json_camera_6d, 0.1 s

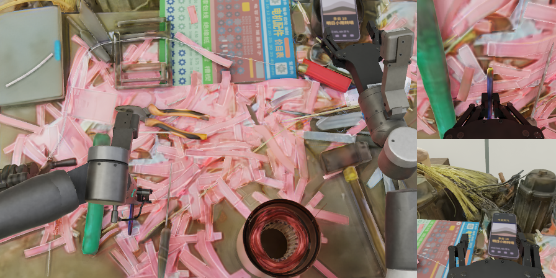R 252 -194 921, -17 -85 50, 99 -16 6, 72. L -149 119 1006, 0 25 97, 100 6 -1, 7. Camera 1020, 0 -26 -97
{"right": {"position": [0.252, -0.194, 0.921], "rotation": [-0.029, -0.500, -0.865, 0.986, -0.159, 0.059], "gripper": 0.072}, "left": {"position": [-0.149, 0.119, 1.006], "rotation": [0.059, -0.966, 0.253, 0.998, 0.057, -0.014], "gripper": 0.007}}

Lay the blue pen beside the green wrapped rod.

{"right": {"position": [0.252, -0.194, 0.921], "rotation": [-0.029, -0.500, -0.865, 0.986, -0.159, 0.059], "gripper": 0.072}, "left": {"position": [-0.149, 0.123, 1.012], "rotation": [0.060, -0.964, 0.258, 0.998, 0.058, -0.015], "gripper": 0.000}}
